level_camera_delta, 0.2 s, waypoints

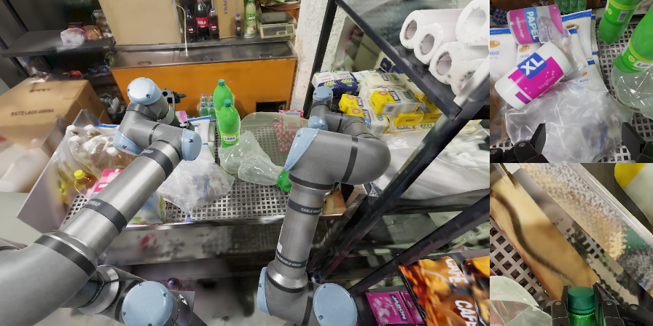R 366 842 870, 20 97 14, 76 -6 -65, 31. L -266 617 668, 0 91 42, 100 0 -1, 87. Camera 940, -1 76 65, 100 2 0

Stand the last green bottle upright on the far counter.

R496469497503500500469 L500500500500500500501
